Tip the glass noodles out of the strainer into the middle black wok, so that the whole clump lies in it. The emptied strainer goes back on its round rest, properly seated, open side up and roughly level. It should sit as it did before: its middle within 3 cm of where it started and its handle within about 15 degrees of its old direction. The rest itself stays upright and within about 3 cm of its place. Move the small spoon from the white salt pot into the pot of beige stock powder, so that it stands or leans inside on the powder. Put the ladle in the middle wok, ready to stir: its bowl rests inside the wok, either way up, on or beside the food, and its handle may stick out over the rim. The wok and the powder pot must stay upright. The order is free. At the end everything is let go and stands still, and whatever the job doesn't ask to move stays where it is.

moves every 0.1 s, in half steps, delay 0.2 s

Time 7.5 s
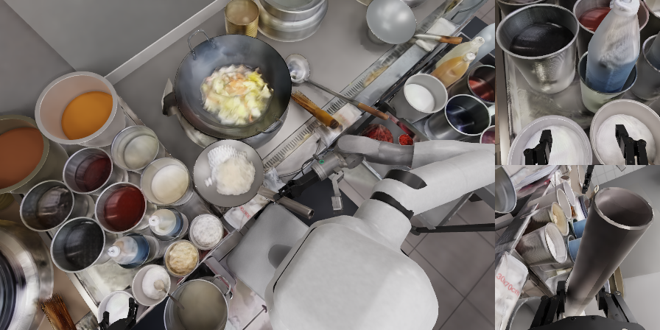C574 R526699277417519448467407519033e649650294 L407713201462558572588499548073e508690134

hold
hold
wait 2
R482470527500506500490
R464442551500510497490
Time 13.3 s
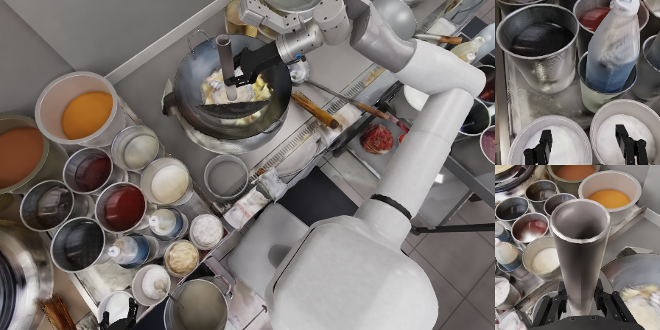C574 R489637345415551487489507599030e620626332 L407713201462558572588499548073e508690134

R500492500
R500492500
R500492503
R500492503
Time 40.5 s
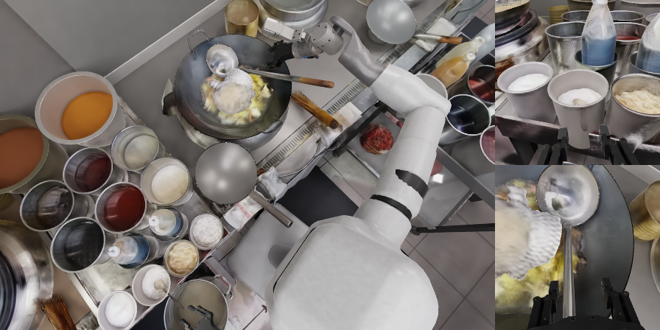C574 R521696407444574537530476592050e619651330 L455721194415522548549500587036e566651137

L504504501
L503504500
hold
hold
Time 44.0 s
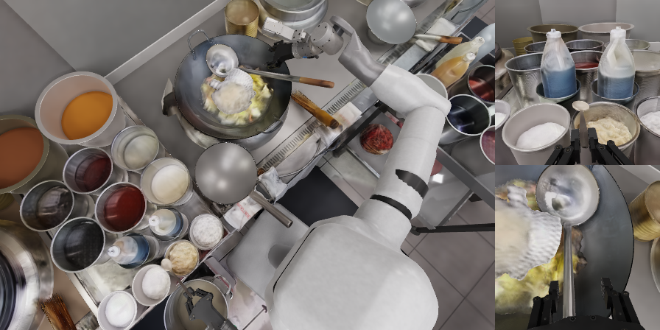C574 R521696407444574537530476592050e619651330 L456715213426508566567501575010e552659127

L510520525494508495490e505512510
L502508513
L501510508497500497490
L502516507495500496490
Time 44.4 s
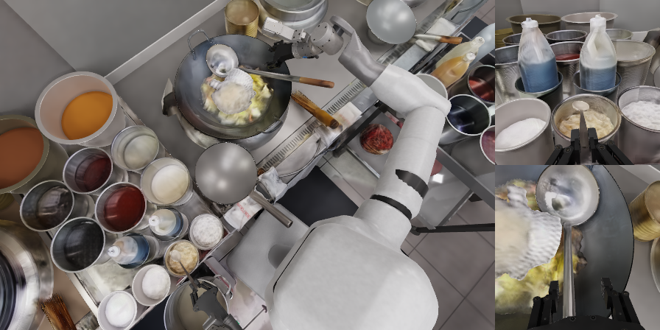C574 R521696407444574537530476592050e619651330 L459719217431513571572500570010e552660127

L499512507498500496490
L498512506497498497490
L499512504
L499510504497500497490
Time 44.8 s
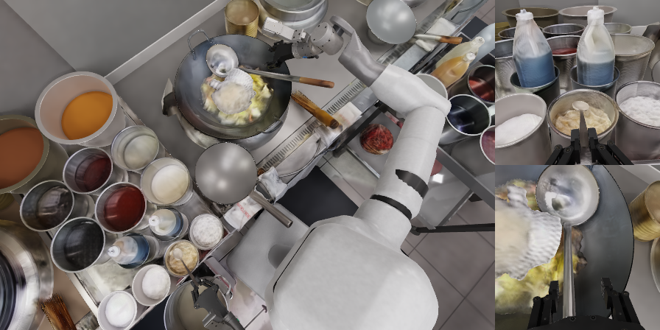C574 R521696407444574537530476592050e619651330 L460722219431517571572500570010e552661127

L500512503
L499510504497500497490
L499508504
hold
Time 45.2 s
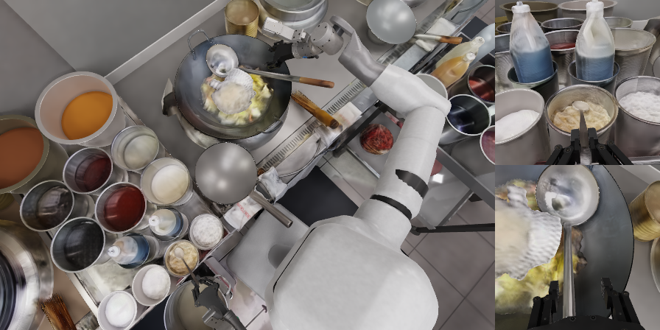C574 R521696407444574537530476592050e619651330 L460724219432520570572500570010e552662127

hold
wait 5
L500500500500500500520
L500500500500500500520
L500500500500500500516
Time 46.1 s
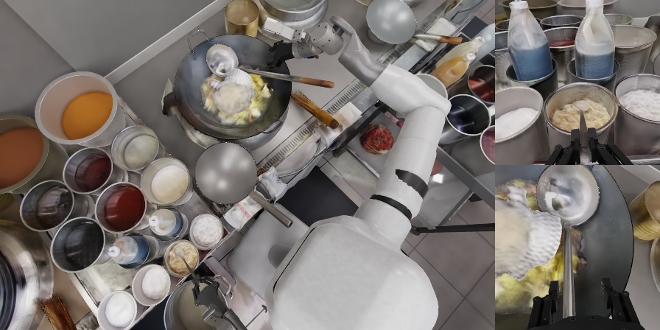C574 R521696407444574537530476592050e619651330 L460724220432521570572500570012e552662128

hold
hold
hold
hold
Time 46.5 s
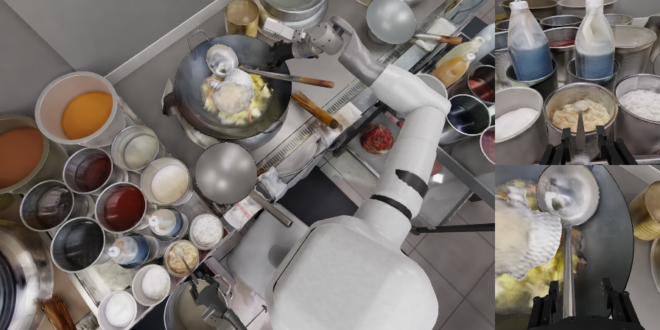C574 R521696407444574537530476592050e619651330 L460724220432521570572500570029e552662128

L515482483505500504511
L531464468508500507511
L540464458506500505516
L540464458508500507511
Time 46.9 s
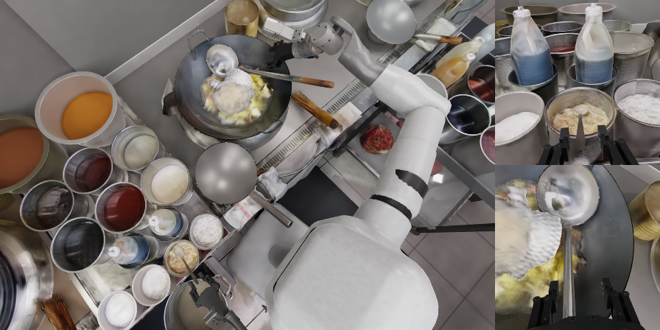C574 R521696407444574537530476592050e619651330 L461721218431517571572500570036e552659127

L524482473503500503506
L509502487e512488505
L501504496e510498506
L498502496
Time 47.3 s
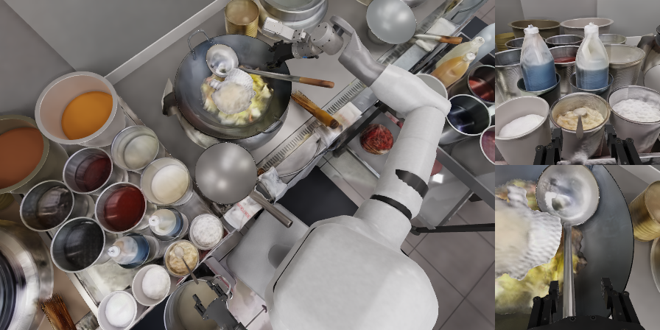C574 R521696407444574537530476592050e619651330 L467715213431511571572500570049e555650126

hold
hold
hold
hold
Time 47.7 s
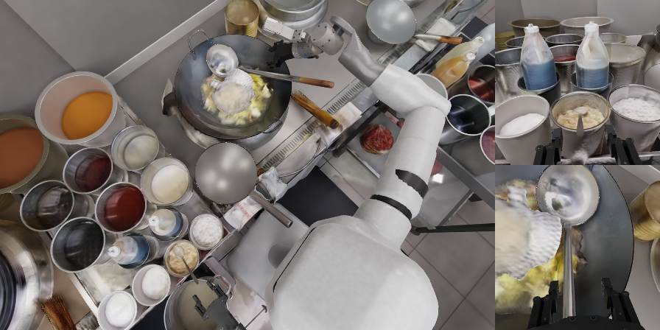C574 R521696407444574537530476592050e619651330 L467715212431512571572500570049e556650127

hold
hold
hold
hold
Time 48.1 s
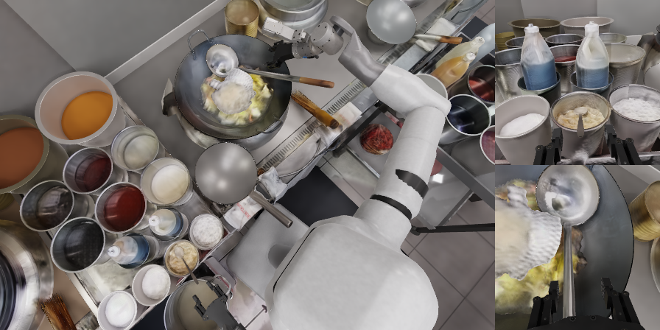C574 R521696407444574537530476592050e619651330 L467715212431512571572500570049e556650127

hold
hold
hold
hold
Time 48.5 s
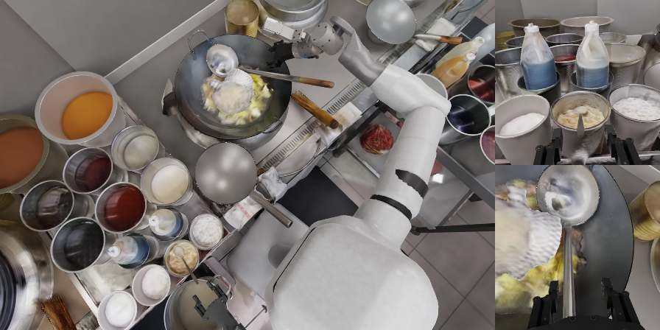C574 R521696407444574537530476592050e619651330 L467715212431512571572500570049e556650127

hold
hold
hold
hold
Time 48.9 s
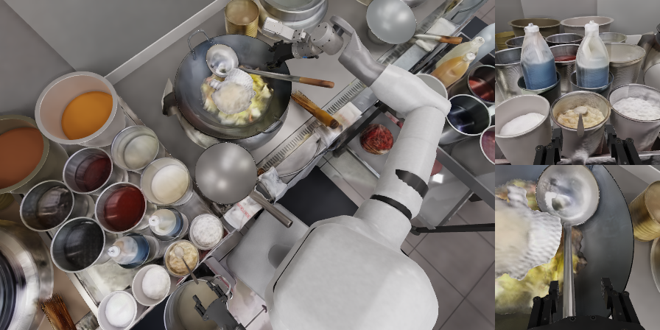C574 R521696407444574537530476592050e619651330 L467715212431512571572500570049e556650127

done
